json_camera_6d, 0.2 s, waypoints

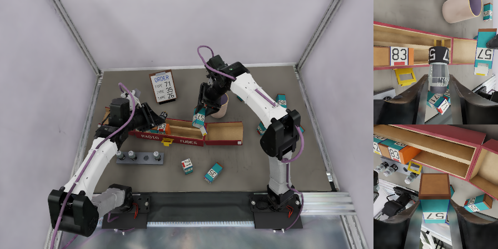R 59 -52 902, -41 37 83, 90 30 32, 35. L -111 -14 890, 59 -30 75, 71 -27 -66, 30. Camera 965, -5 -49 -87
{"right": {"position": [0.059, -0.052, 0.902], "rotation": [0.127, -0.880, 0.459, 0.901, 0.296, 0.317], "gripper": 0.035}, "left": {"position": [-0.111, -0.014, 0.890], "rotation": [-0.397, -0.916, -0.056, 0.706, -0.266, -0.656], "gripper": 0.030}}

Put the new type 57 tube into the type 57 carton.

{"right": {"position": [0.057, -0.023, 0.892], "rotation": [0.361, -0.643, 0.676, 0.827, 0.556, 0.086], "gripper": 0.024}, "left": {"position": [-0.067, 0.036, 0.840], "rotation": [-0.444, -0.857, 0.261, 0.601, -0.501, -0.623], "gripper": 0.019}}
